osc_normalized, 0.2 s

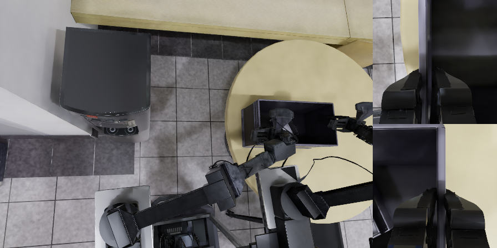R 301 -629 213, 55 -7 -83, -9 -100 2, 4. L 267 -273 201, 44 -6 -90, -9 -100 3, 7. Camera 164 201 1048, 17 -19 -97, -9 -98 17

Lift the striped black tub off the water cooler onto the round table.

[-0.005, -0.007, -0.115, 0.002, -0.006, 0.001, 1.00, -0.004, -0.007, -0.108, 0.000, 0.000, 0.000, 1.00]
